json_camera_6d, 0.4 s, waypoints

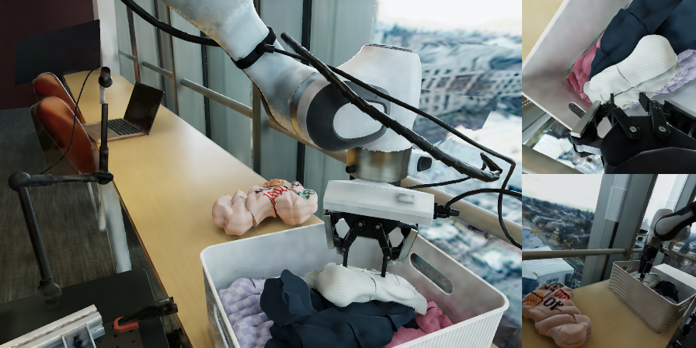R 169 154 630, 0 92 38, -94 -13 31, 56. Camera 527, 0 -92 -39
{"arm": {"position": [0.169, 0.154, 0.630], "rotation": [-0.335, 0.359, -0.871, -0.942, -0.130, 0.309], "gripper": 0.056}}

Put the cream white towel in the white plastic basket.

{"arm": {"position": [0.167, 0.158, 0.628], "rotation": [-0.335, 0.365, -0.868, -0.942, -0.126, 0.311], "gripper": 0.068}}
